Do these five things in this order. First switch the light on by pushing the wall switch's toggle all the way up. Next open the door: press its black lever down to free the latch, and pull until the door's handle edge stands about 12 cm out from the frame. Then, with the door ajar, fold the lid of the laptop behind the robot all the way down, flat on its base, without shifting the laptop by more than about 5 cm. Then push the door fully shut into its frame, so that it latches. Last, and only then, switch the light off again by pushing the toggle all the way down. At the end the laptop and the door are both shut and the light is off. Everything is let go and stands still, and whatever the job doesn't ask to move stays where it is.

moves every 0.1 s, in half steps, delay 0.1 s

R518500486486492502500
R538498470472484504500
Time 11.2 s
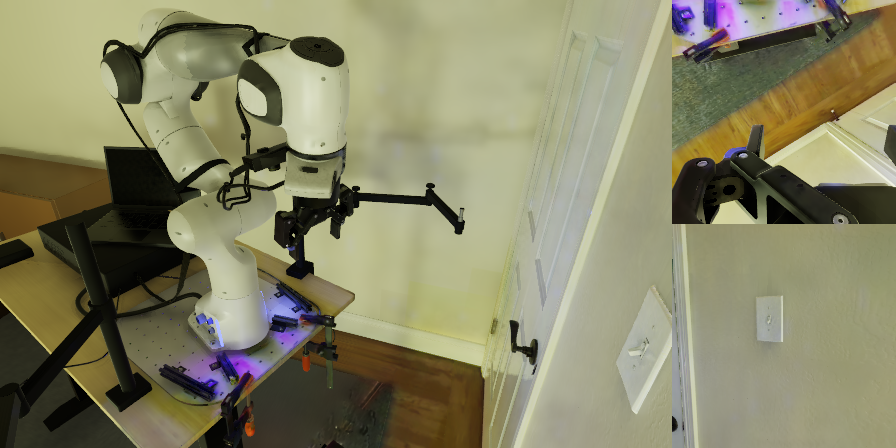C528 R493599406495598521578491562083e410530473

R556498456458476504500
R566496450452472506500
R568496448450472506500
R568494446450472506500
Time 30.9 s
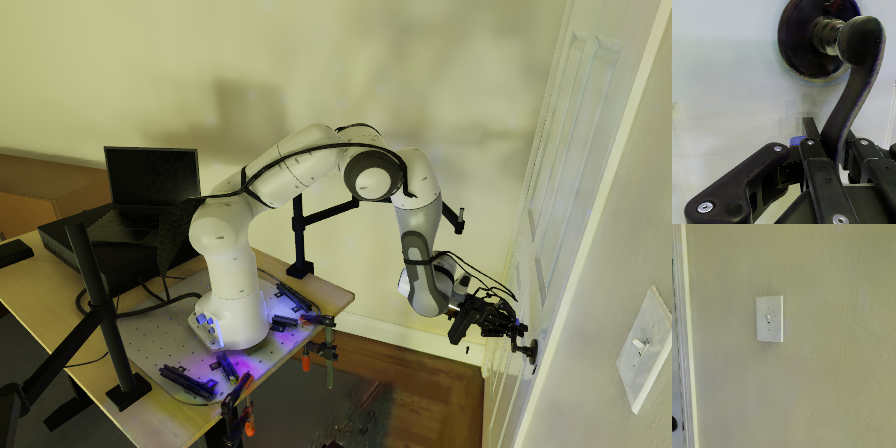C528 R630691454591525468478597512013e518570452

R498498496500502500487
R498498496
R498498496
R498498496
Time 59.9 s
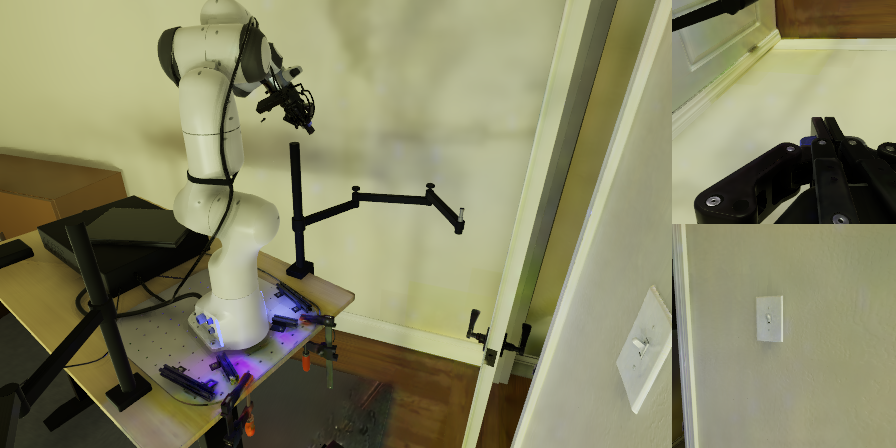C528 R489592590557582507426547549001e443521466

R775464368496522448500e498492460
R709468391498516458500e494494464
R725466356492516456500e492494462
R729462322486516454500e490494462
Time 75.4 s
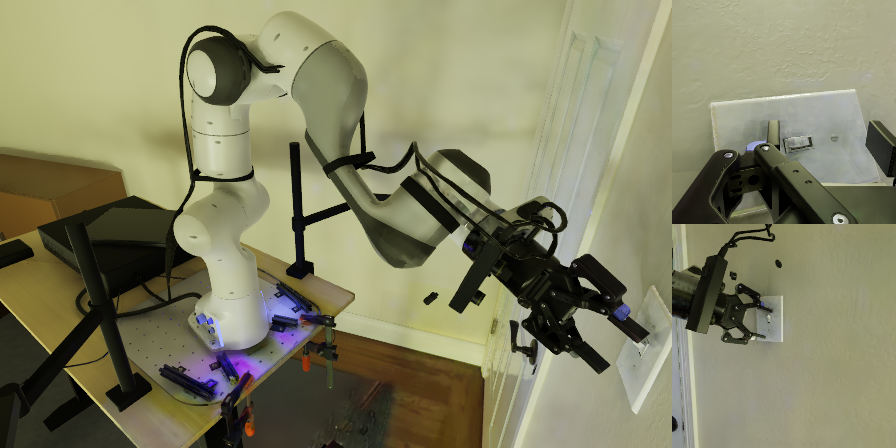C528 R588591335552528419485596524057e465523434

R494502504500500500469
R496508506502500502478
R496518506502500502488
R496524506
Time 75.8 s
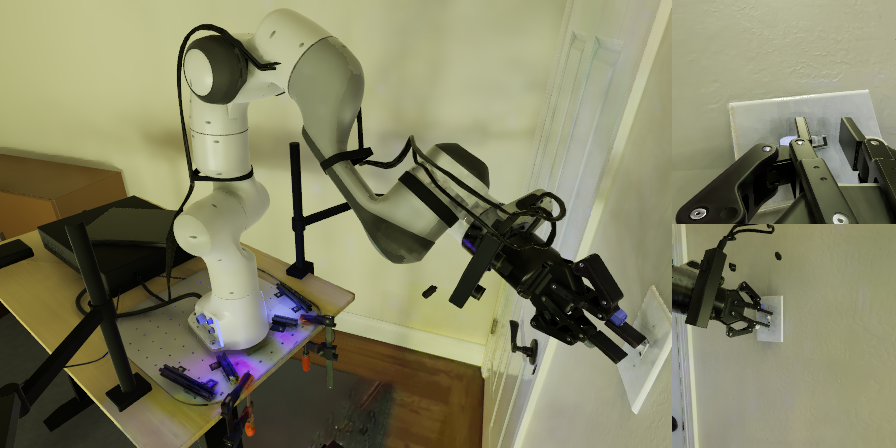C528 R588588335552526419486596523023e464523434

R496524506
R498522506
R498520504
R498520504
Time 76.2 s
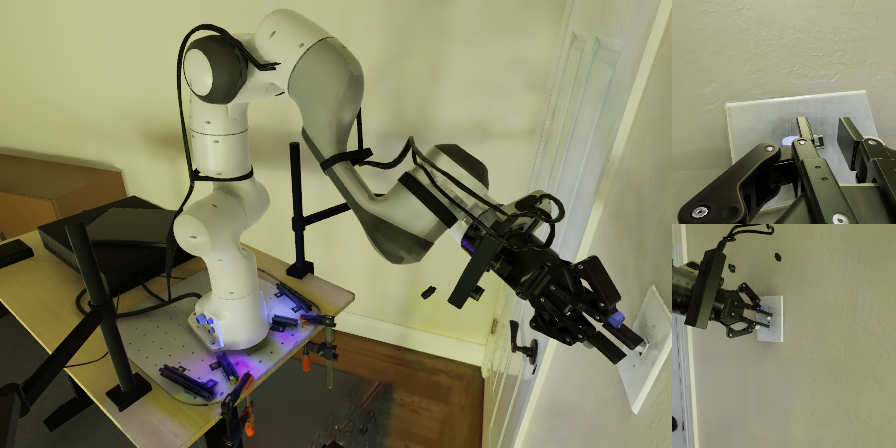C528 R588589335552527419486596523022e464523434

R500516504
R502510502
R500500500
hold
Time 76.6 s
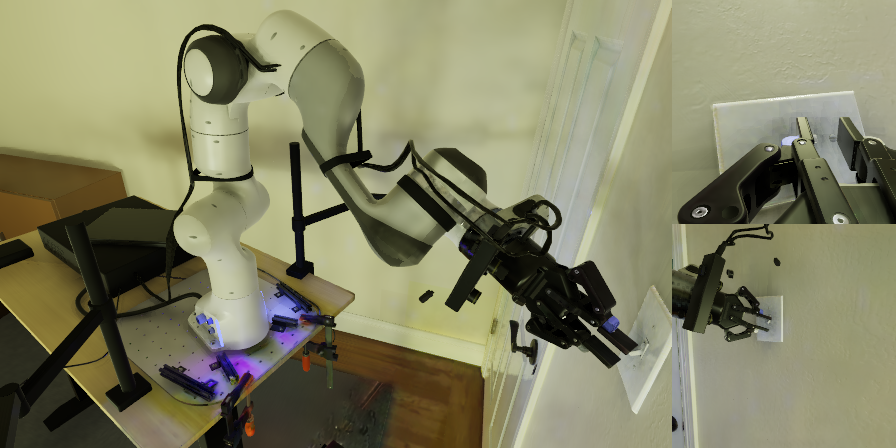C528 R587591336552528419485596524022e464523434

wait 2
R490494518
R478488534
R468482552500500500540
R460474560500502500540
R462464550498504498540
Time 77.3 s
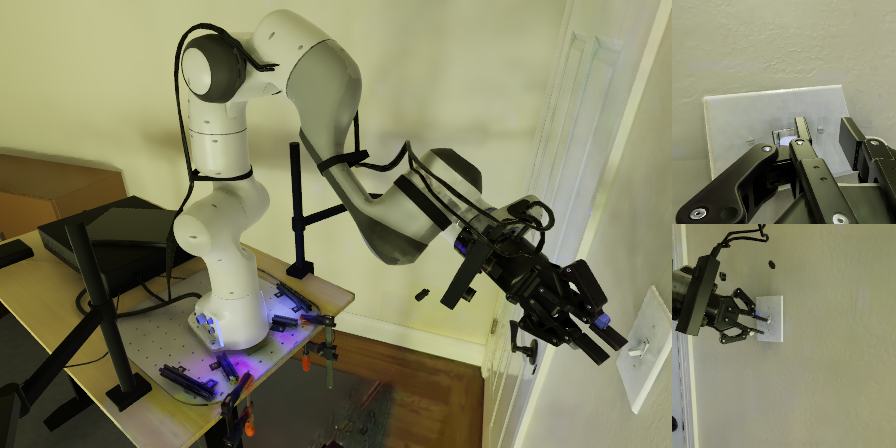C528 R586593340553530420484595525029e462522435

R460452540496504498540
R462450532494504500540
R464452526494504500532
R468454522492506500523
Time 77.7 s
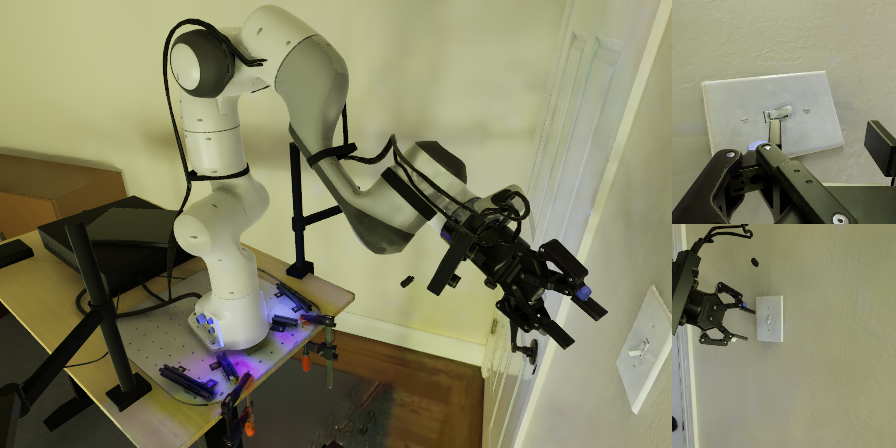C528 R583592346553531421484595527065e457521438

R470456518492506500515
R474460516492506500506
R474460514494504500500
R476460514494504500500
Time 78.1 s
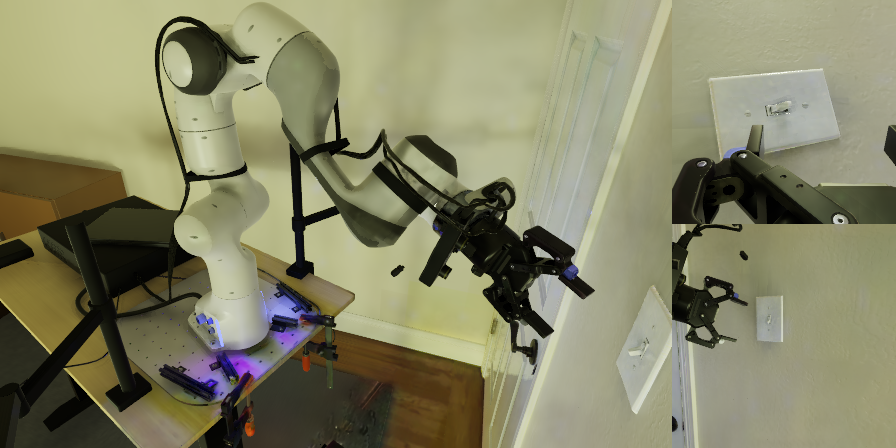C528 R580591349553531421484595526083e453520440

R478460510494504500500
R480460506492506500500
R484462502492506500500
R486464500492506500500
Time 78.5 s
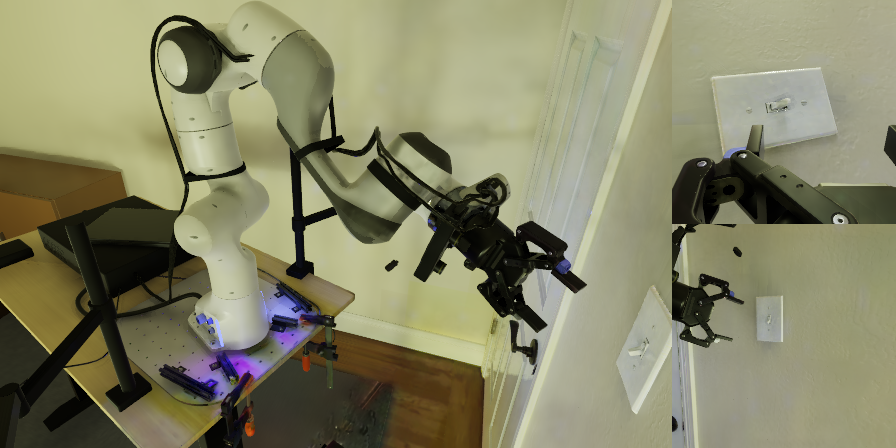C528 R579590351553531421485595526083e451519441

R488466498494504500500
R488466498494504500500
R490470498494504500500
R492480498
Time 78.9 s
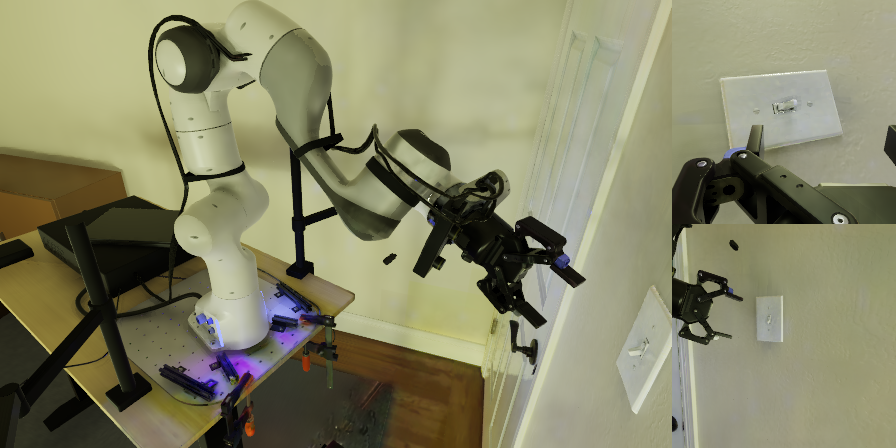C528 R578587351552529420485596525083e450519442

R494490500
hold
R500504498
R502504496
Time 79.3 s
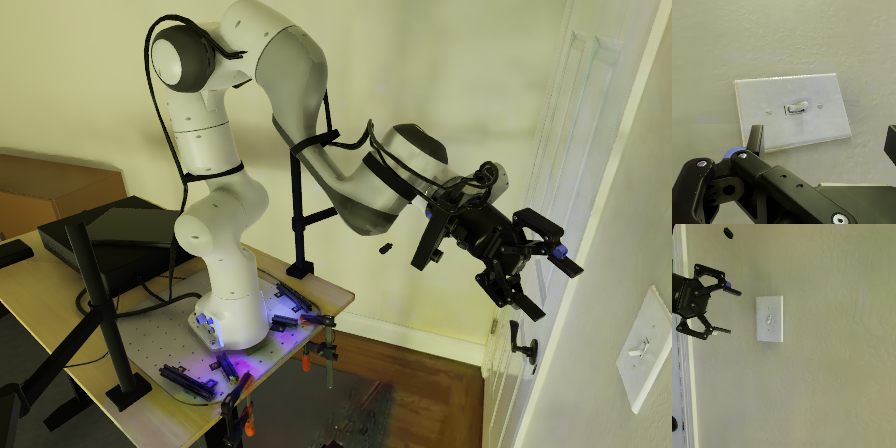C528 R577585351551528419485596523083e448519442

R504504498
R504502498
R504502498
R504502498
R504502498
R504502498
R504502498
R504502498
R504502498
R504500498
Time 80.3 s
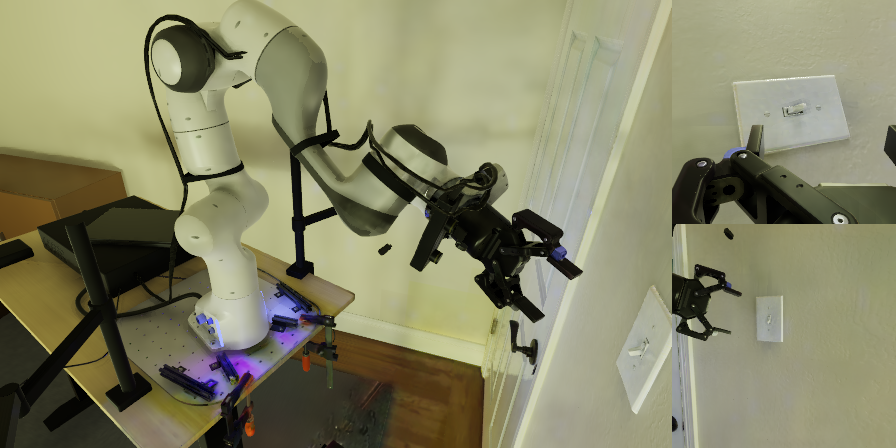C528 R577585351551528419485596524083e448519442

R504500498
R504498498
R504498498
R504498498
R504498498
hold
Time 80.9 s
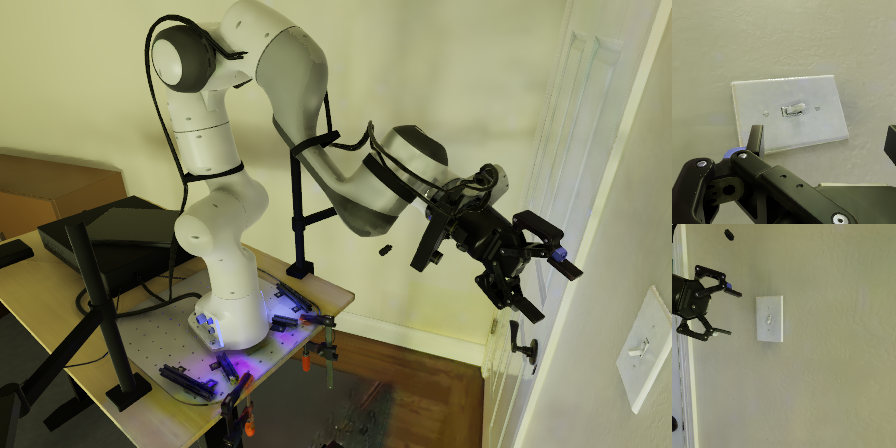C528 R577586351551528419485596524083e448519442

hold
hold
hold
hold
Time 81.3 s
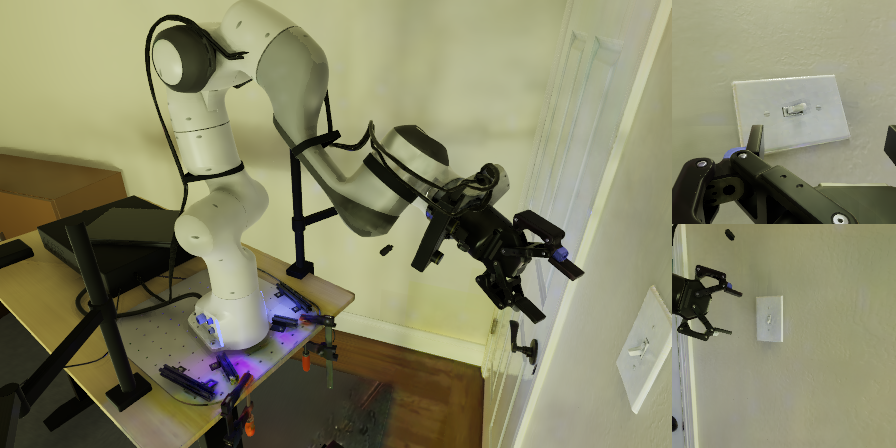C528 R577585351551528419485596524083e449519442

done
